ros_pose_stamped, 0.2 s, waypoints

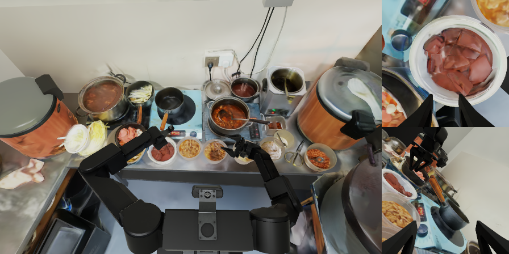R 467 -119 210, 25 95 18, 63 -30 72, 67. L 472 238 171, 18 3 -98, -74 -65 -16, 29. Camera -86 38 1331, 50 2 -87, 2 -100 -1
right_pose: {position: {x: 0.4672, y: -0.1195, z: 0.2103}, orientation: {x: -0.311, y: -0.560, z: -0.744, w: 0.190}}
right_gripper: {position: 0.0668}
left_pose: {position: {x: 0.4725, y: 0.2382, z: 0.1712}, orientation: {x: -0.905, y: 0.414, z: -0.078, w: 0.051}}
left_gripper: {position: 0.0286}

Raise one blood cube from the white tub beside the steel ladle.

right_pose: {position: {x: 0.4671, y: -0.1195, z: 0.2102}, orientation: {x: -0.311, y: -0.559, z: -0.745, w: 0.191}}
right_gripper: {position: 0.0677}
left_pose: {position: {x: 0.4944, y: 0.2517, z: 0.1269}, orientation: {x: -0.903, y: 0.414, z: -0.051, w: 0.097}}
left_gripper: {position: 0.0275}
